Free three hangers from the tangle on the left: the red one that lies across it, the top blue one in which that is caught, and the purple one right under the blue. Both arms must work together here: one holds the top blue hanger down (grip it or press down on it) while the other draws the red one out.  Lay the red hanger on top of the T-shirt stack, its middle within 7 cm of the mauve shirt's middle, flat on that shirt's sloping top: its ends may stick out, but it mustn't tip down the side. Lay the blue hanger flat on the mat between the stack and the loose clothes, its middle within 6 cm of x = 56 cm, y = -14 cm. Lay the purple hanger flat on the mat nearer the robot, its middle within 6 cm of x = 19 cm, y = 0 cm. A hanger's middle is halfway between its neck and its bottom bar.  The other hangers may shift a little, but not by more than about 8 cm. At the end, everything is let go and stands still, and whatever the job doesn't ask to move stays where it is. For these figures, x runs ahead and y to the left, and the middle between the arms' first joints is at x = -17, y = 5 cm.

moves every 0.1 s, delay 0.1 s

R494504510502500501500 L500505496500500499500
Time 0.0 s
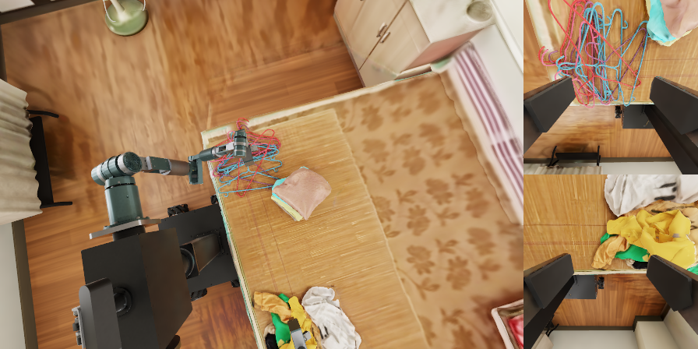C580 R546773121498600499531500405080e489756096 L487770321503600501530500404080e424756307

R491506519504501500500 L502510492501500498500
R483511532506501501494 L501517487501501497493
R477515542508501501494 L501521484501502496493
R473518548509501502492 L501526481501502496491
R470520552510500503494 L501528480501502495493e476514481
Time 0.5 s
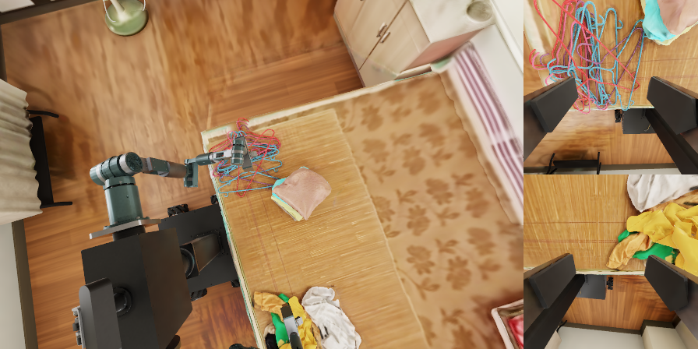C580 R536779137494599509530510405074e481760104 L488779315507600502527500404071e418760304

R468520554510500502492e466510519 L500529478501502495492e474513479
R468519553510501502493e466508516 L500528477500502496493
R469520552510501503492 L500528478500502496491
R470520553510501503494 L500529479501502495493
R470519554510501503493 L500529479501502495492
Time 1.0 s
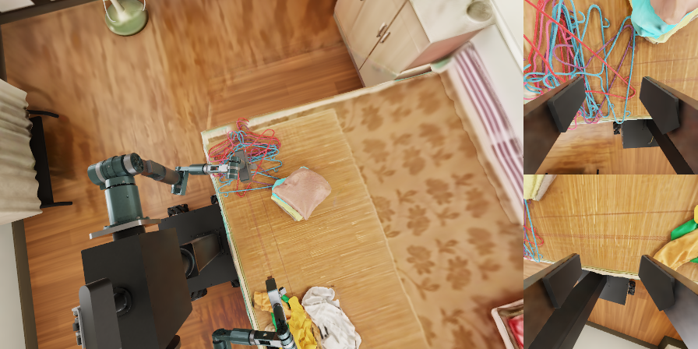C580 R519789167490596528529529409061e462765115 L488794304516599503523499403057e404766295

R469519553510500503494 L500528478501502496493
R469520552510500503492e474502500 L500528478501502496491
R468521553510501503493e478502496 L501529478501502495493
R469521551509501503492 L501529480501502496491
R469520551510500503494 L502530482501502496492
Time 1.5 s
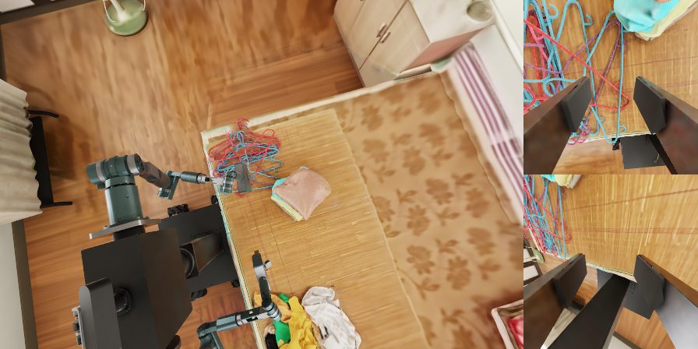C580 R501800197484588545527548416049e446765120 L489809293526597504519499402042e391769290

R470520552510500503493e485499499 L503529486500501497493
R469520551509501503494e491500496 L504528489500501498495
R469523550509501503491 L507528493500500498495
R470522551509501503493 L508528497
R472522547508501502492e499498504 L508525500
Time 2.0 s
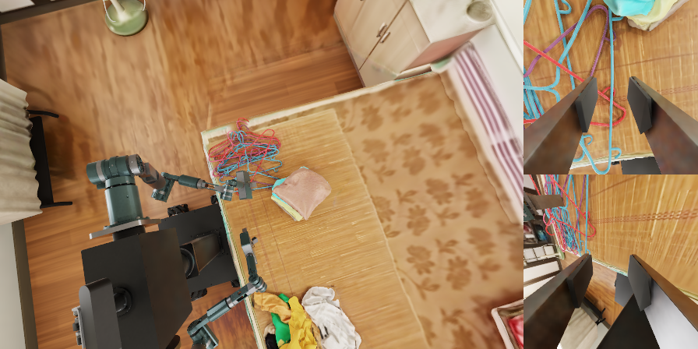C580 R483812226480577561524564427037e437764123 L492825286530595504517499401031e386769288

R472522543507500503494e507500501 L509523501
R475525536505500502495 L507517501
R478524533503501501500 L505513501
R479526529e510497508 L504506501e502500507
R479529526e516498506 L502500501e501500508
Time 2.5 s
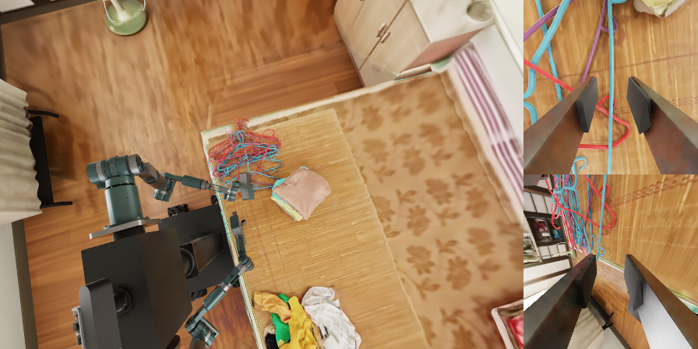C580 R467824248476569569521573435029e436762128 L494836286529596504517499402030e387769288

R483525517500499500495 L502499500
R491518513500500500495
R497509506
R502502500e507502496 L502499500
R504502499e507503494
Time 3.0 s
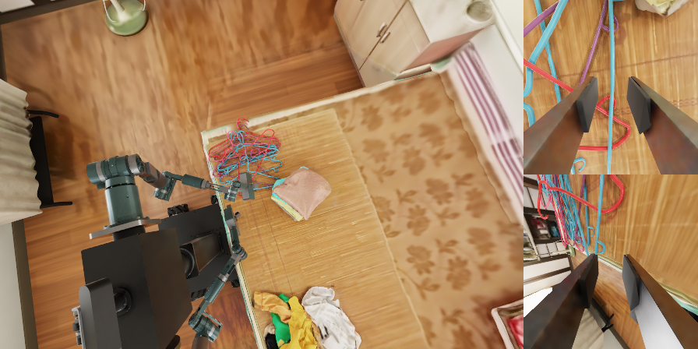C580 R458832256475568569521573435025e439760132 L494836286529596504518499402030e388769290

R505502498
R505501498
R505501498
R503501499
R502500500
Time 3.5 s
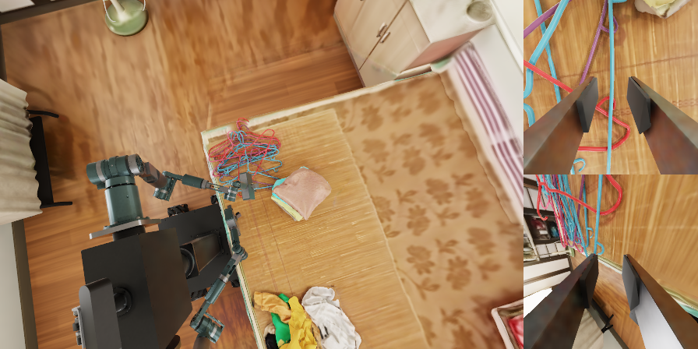C580 R459833256476569569522573435025e441761131 L494836286529595504518499402030e388769290

hold
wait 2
L504507501500501500493
L509515501501501500493
L509519502
L509520501
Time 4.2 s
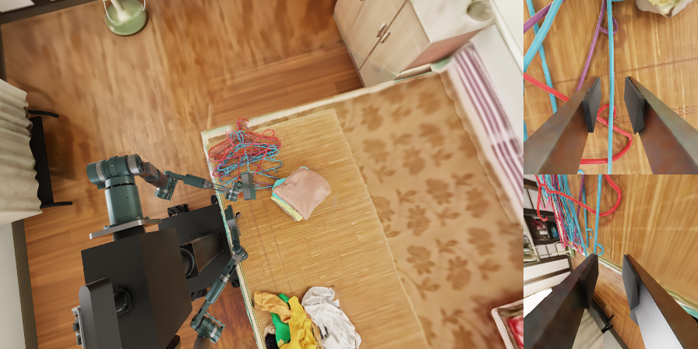C580 R459833256476569569521573435025e441761131 L497840287530595505517500401024e390769290

L507518502
L505516501
L503509500500500500476
L501502500500500500476
L500500501500500500495
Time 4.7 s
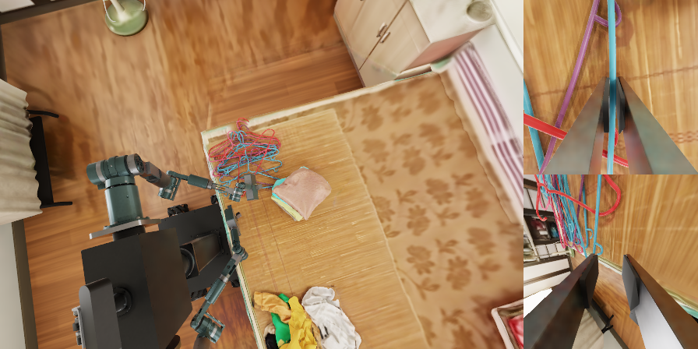C580 R459833256476569569521573435025e441761131 L500848287530595505517500401005e393769290

L500500500500500500495
L500500500500500500495
L498499494500496500495
L497498488500492501495
L497498485500490502495e504500489
L497497483500490501495e504500492
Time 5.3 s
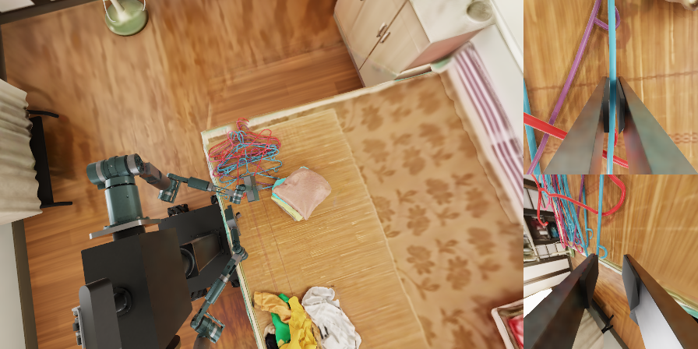C580 R459833256476569569521573435025e441761131 L500846285529595508525500403005e394769287

L497497485500491501495
L497498486500492502495
L498499491500496501495
L500500497e501500505
Le501500507
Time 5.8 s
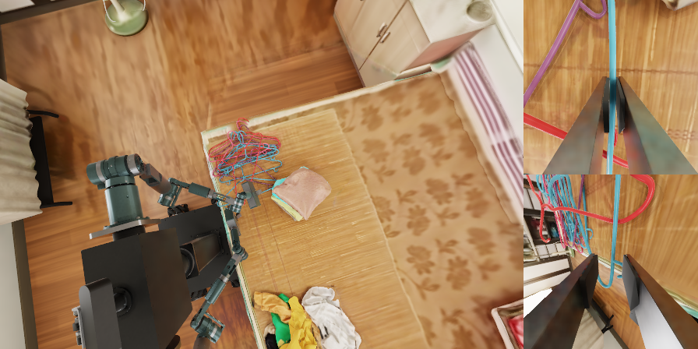C580 R459833256476569569521573435025e441761131 L498845278525596511538501407005e396769281

hold
hold
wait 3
R501508507500502501500
R502515514500503502500
R499518517499502502495
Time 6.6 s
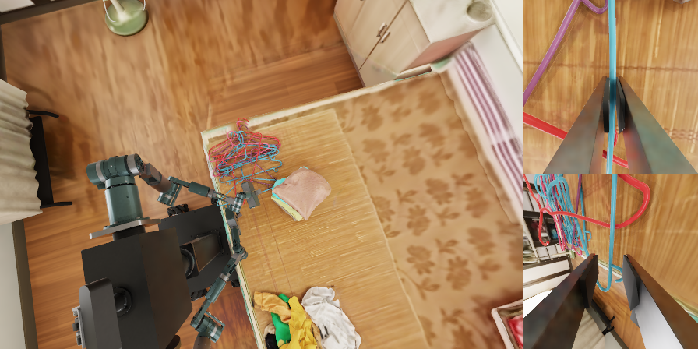C580 R460836258477569569519573434025e442760133 L498846278525596511538501407005e395769283

R499518518499501502495e524489520 Le502500513
R496516516e524489517 Le503500515
R499514514
R499506508500500499479
R500500502500500499479
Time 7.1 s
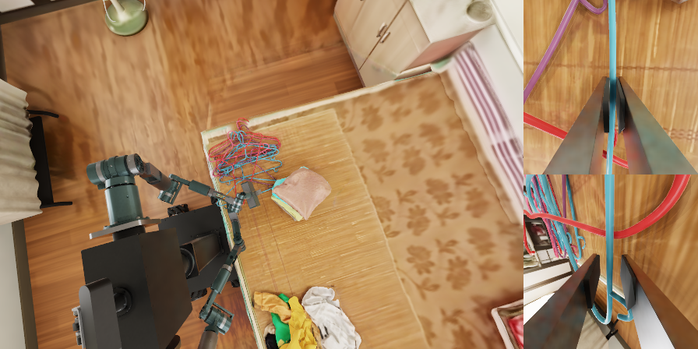C580 R459844266477568569516573433013e452754143 L498846278525596511537501407005e396769286

hold
hold
hold
L500500500500499500517
L500500500500499500517
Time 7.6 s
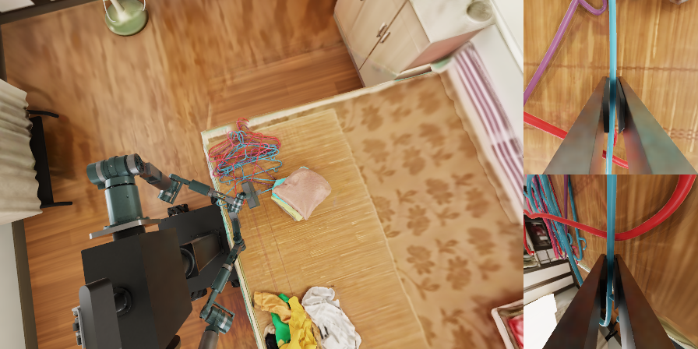C580 R460843267477569569517573433005e452754144 L498846278525596511538501407010e396769286

L500500500500501500507
hold
hold
hold
L499488501
L499476502
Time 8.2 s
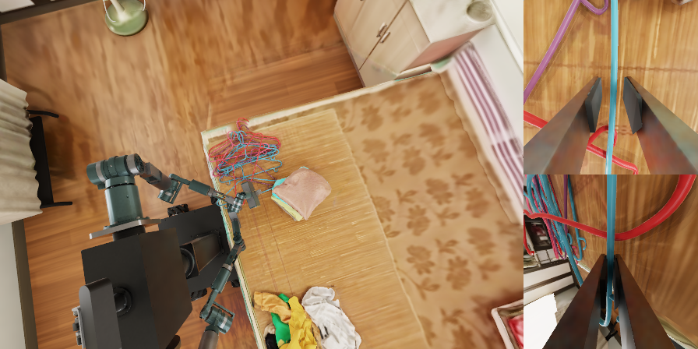C580 R460843267477569569516573433005e452754144 L498845278525596511538501407022e396769287

L499463503
L499452504e503499511
L491455515498494501500e500499512
L486459527497488501500
Re508500497 L477474537495482503505
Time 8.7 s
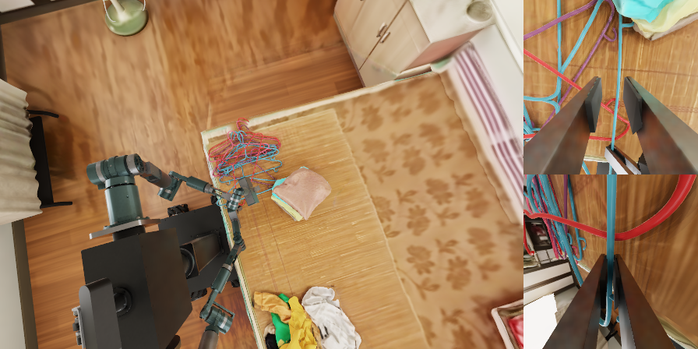C580 R460843267477569569517573433005e452754144 L495823283523597511543500410022e395769290

Re510500497 L471487543493478504505
L469495546493477504500
L468498545493477504500
L468499545493476504500
L468499546493476504500
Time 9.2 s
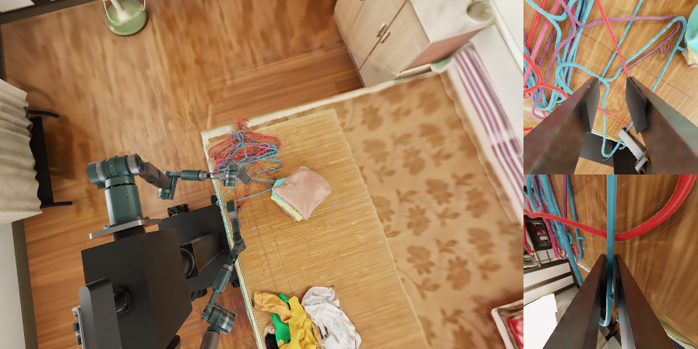C580 R459844266477569569516573433005e454754143 L479818306512599506576494435027e389769290

L470499544493478504500
L473499541494480504500
L480499531496485503500
Re507500498 L486499522497489502500
Re507500498 L493499510499494501500
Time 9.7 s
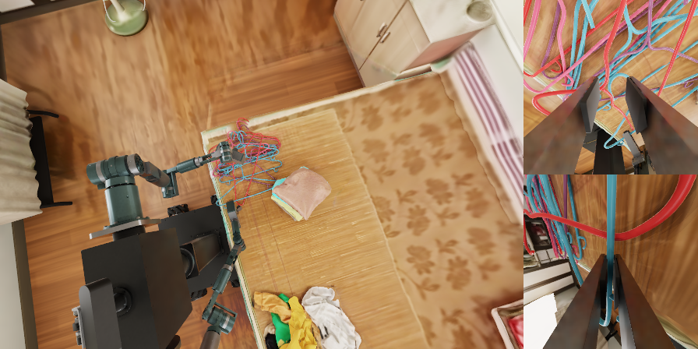C580 R459843267477568569516573433005e454754143 L464818325505600497594495466027e387768291

L499499503
hold
hold
hold
hold
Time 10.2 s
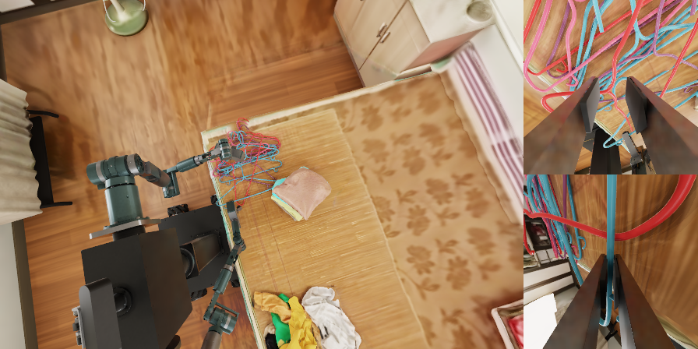C580 R459844266477569569517573433005e456754143 L463817327504600497595495470027e387768292

hold
hold
hold
L502509501500501500500
L504517502500502500500
L502521502500502500495
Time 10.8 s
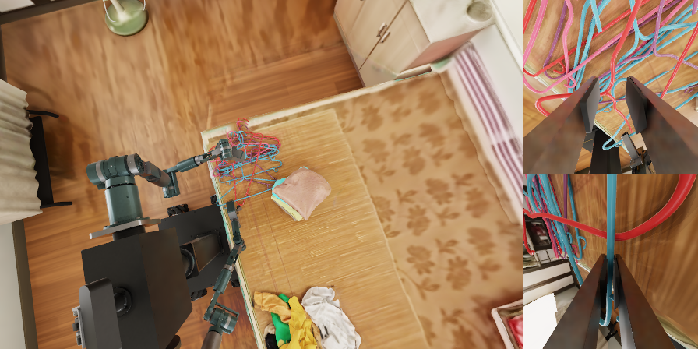C580 R459843267477569569517573433005e456754143 L464820327504600497595495469027e387768292

L502522502500502500495
L500519501
L500517500
L500509499500500500477e501500495
L499502499500500500477e502500495
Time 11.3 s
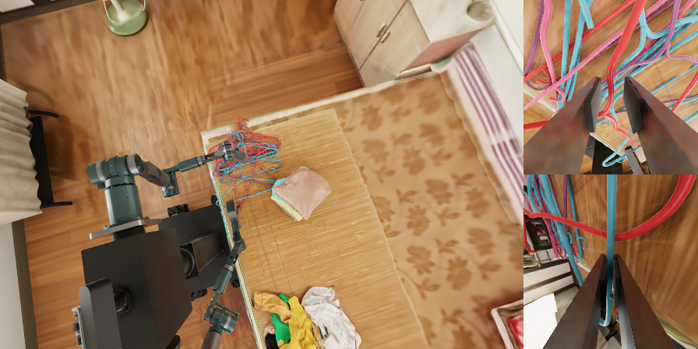C580 R459843267477569569517573433005e456754143 L465829328504600497594495467014e386768292

L500501500500500500495
hold
hold
L503498510
L506496520
L508495526
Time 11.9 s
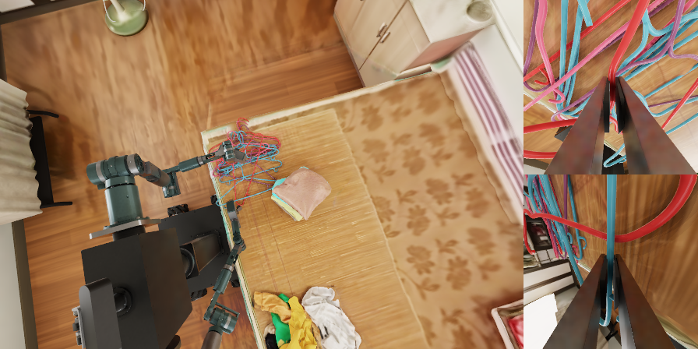C580 R459843267477568569516573433005e456754143 L465830329504600496594495466005e388768293

L508494528
L507495526
L507495523
L504497512
L501499504
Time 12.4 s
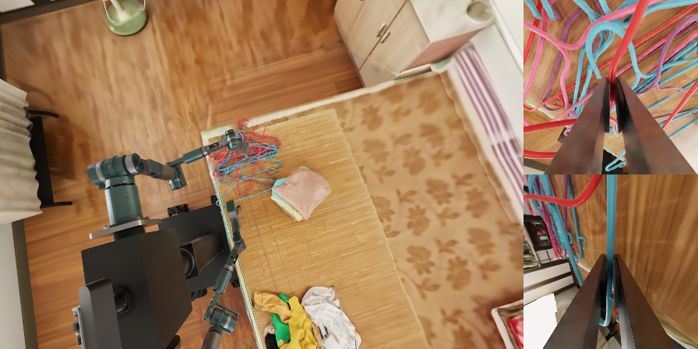C580 R459843267477568569517573433005e456754143 L469827343505600497594495467005e393766301

hold
hold
L504489500498499498496
L508477500496498496496
L514464501494498494496
L518455500493497492496
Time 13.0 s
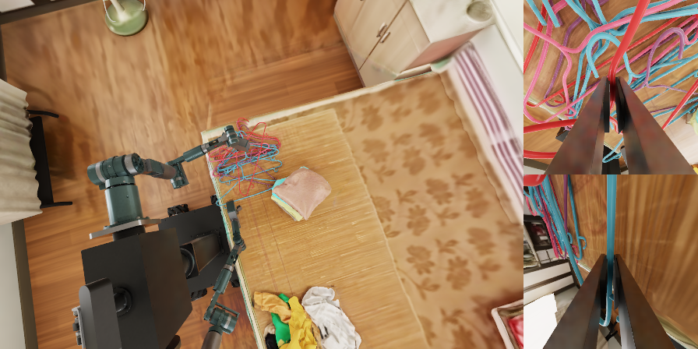C580 R459843267477568569517573433005e456754143 L471821342508599492594490469005e396766302

L527457494494495492496
L533462487494494493496
L541473475494492495496
L547483468495491497496
L549491462496492499496
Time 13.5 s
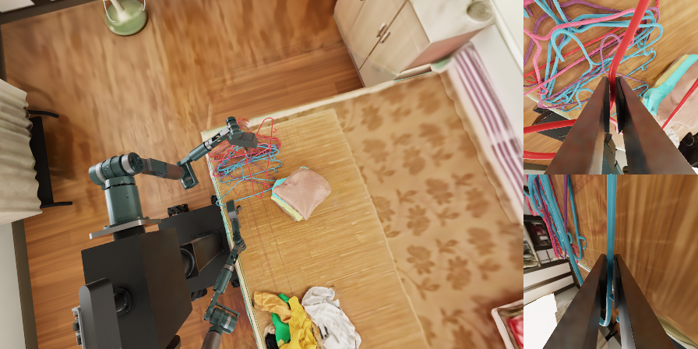C580 R459843267477568569517573433005e456754143 L488802336521596483596476482005e409763300

L548497460496491500496
L548498460496491500496
L548498460497491500496
L548498460497491500496
L548498460496491500496e523488497
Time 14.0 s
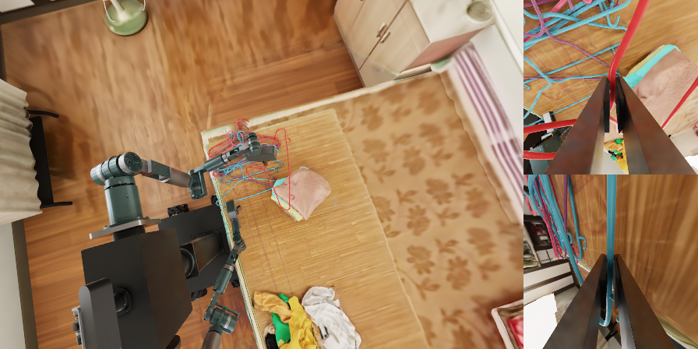C580 R459843267477568569517573433005e456754143 L514800315524595481597476502005e426758290

L547499460496491500496e522487503
L546498462498492500496
L541500466498493501496
L535504470497494501496e521485506
L526506479497496500496e513490515
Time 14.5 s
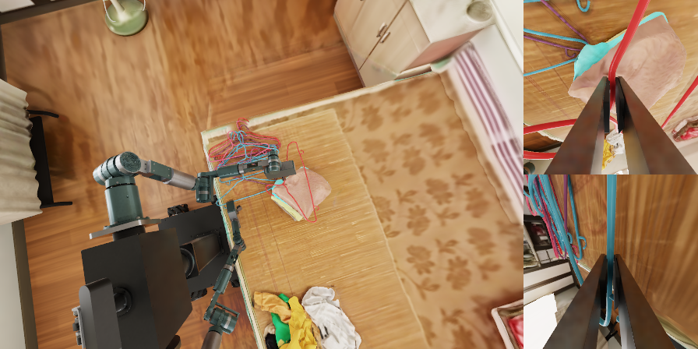C580 R459843267477568569517573433005e456754143 L539801294527594479595477519005e439751286

L516510489498498501496
L511513493497499501496
L509515494496499501496
L506517496497500501496e504495517
L506518497497500501496e504495520
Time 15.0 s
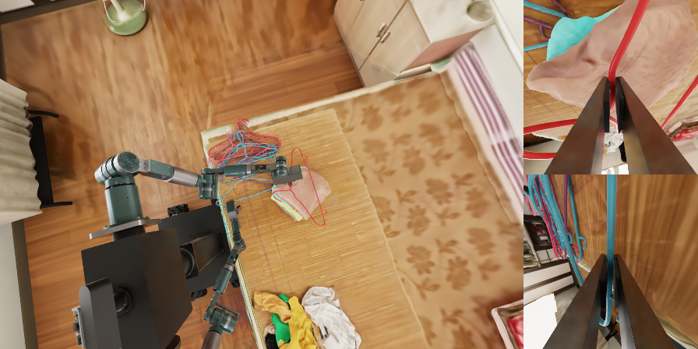C580 R459843267477568569517573433005e456754143 L547807288527593474595479524005e444746291

L505518499497500501496
L503517499497500501496
L502509499
Le501498506
Le501499505
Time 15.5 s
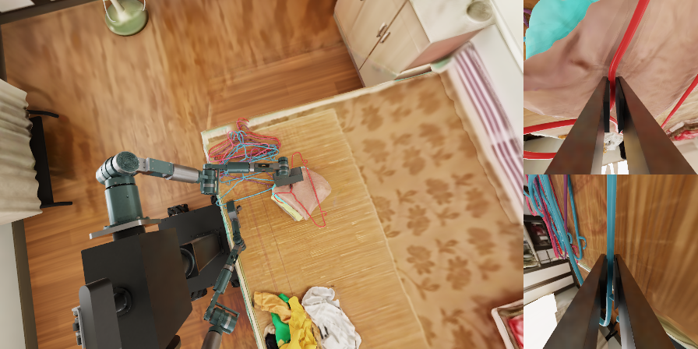C580 R459843267477568569517573433005e456754143 L548815287525592470595482524005e446744295

hold
hold
hold
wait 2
L500500501500500500516
L500500501500500500516
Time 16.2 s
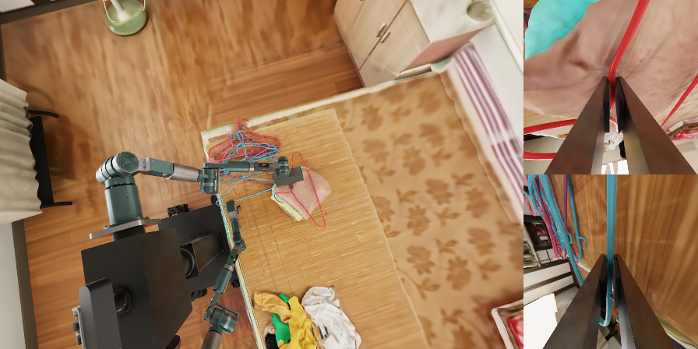C580 R459843267477568569516573433005e456754142 L548815287525592470595482524009e446744296

L500500500500500500506
hold
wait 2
R491499491500499500496 L498492502
R483497483500497500496 L496485505
R478497477500497500496 L492478508501502500505
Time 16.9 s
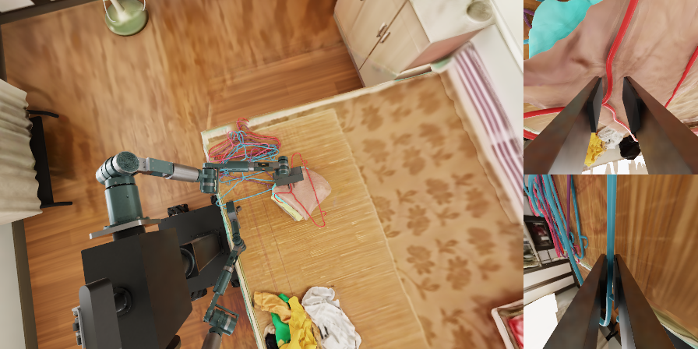C580 R458842265477568569517573434005e455756139 L548812288525592470595482524020e445744297

R476498474500497500496 L489473509502504500505
R473498473 L486480507504509499500e490505518
R472499470 L483487506505514497500e487506520
R473499467 L480494505507517497500
R477499464 L479498503508519497500
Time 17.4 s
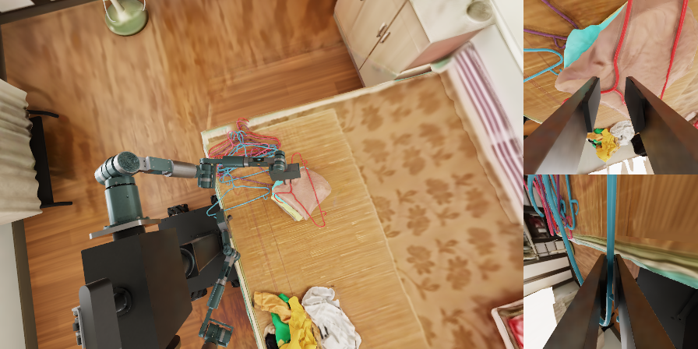C580 R444841250474568569519573435005e448764120 L541802292523593472597478507025e441747303

R493496461498503499496 L479500503508519498500
R508492459498506499496 L479501502508519498500
R520492460498507499496 L479501502507520497500
R529491463498508498496 L479500502507520497500
R537489461497511498496 L479500503508519498500
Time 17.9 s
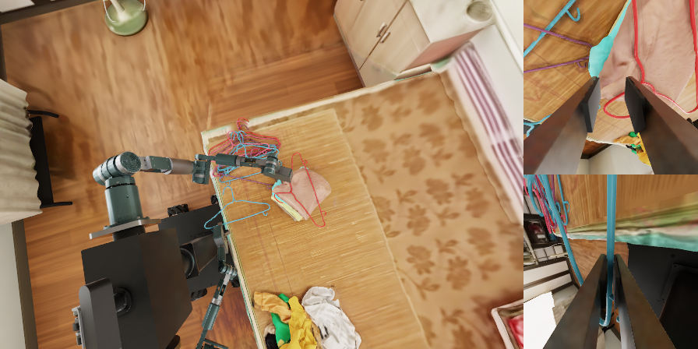C580 R446837230481570569515571431005e444767098 L530801293518596479591475467025e433751309

R542487457496513499496 L479501502508519498500
R546487458497513498496 L478502502508519497500
R548487458497513498496 L477503503508520497500
R552490460496513498496 L477505503508520498500
R555493463496513498496e499497485 L477506503508519498500
